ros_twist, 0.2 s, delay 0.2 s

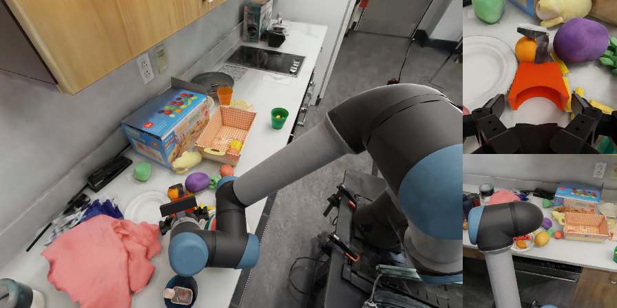R 610 244 31, 48 -52 -71, -73 -68 1, 85. Camera 342 486 685, 26 -62 -74, -92 -39 0

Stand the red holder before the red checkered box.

twist: {linear: {x: 0.000, y: -0.001, z: 0.001}, angular: {x: 0.00, y: -0.01, z: 0.01}}
gripper: {position: 0.045}
